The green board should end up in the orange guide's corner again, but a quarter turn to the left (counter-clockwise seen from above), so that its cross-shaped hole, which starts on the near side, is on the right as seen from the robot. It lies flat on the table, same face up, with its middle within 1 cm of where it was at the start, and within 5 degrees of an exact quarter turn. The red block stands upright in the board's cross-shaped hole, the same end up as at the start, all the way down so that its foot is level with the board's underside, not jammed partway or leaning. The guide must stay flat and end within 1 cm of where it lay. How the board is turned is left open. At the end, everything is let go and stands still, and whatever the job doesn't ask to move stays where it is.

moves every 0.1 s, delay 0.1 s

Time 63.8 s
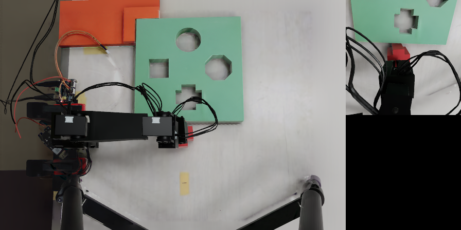C581 R498621261515599501599485506000

R498505500500500503500
R498504500500500503500
R498503501
R498503500
R499503500
R499502500
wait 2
R499496500
R499490500
R499487502500500501528
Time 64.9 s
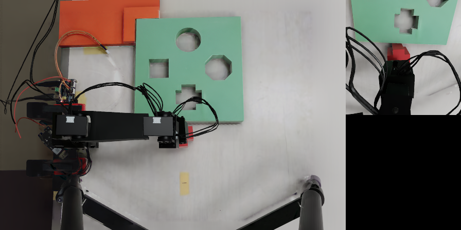C581 R497621261512599501599488506000

R498485504500499501528
R500486504500499497540
R500489506500499495536
R499490506500499495524
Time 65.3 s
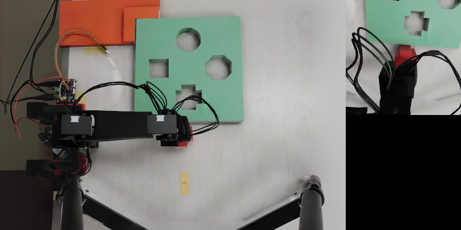C581 R494621262499600501600501507038

R499489506500499495513
R499490505500500495505
R502490503500500493500
R503489502501499492500
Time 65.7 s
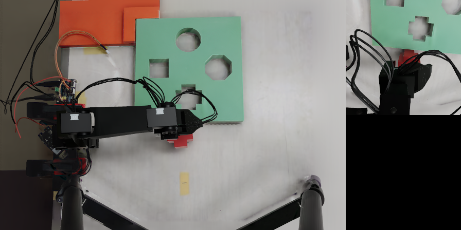C581 R493622263493600500600506507050

R504488501501499491500
R504488501501500491500
R504488501501500491500
R504488501501500491500
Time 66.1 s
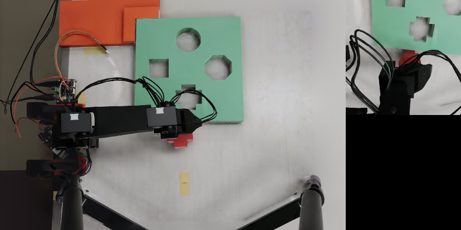C581 R492621263495600500600505507050

R503493501501500494500
R502495501500500496500
R501497500
hold
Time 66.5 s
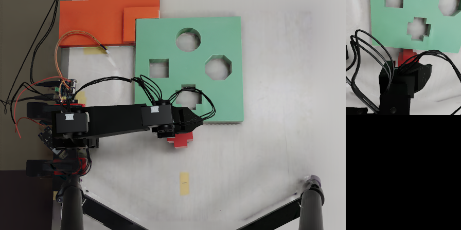C581 R493620264499600500600501507050

hold
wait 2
R501503494
R501507489
R500512491
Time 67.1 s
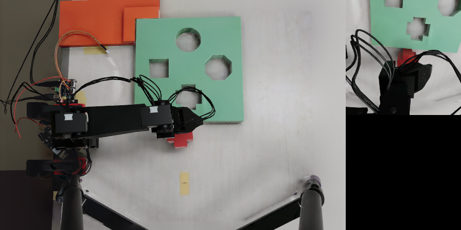C581 R493620262501600501600499508050

R499513495
R499509497
R500508497
R500509498
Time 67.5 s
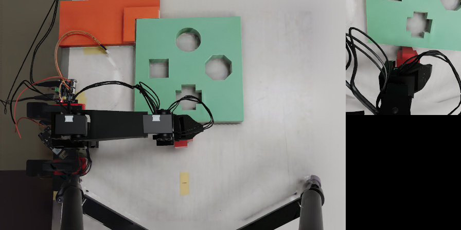C581 R494624261503600501600497508050

R499509498
R498509498
R502506499500500502490
R505503499500500502490
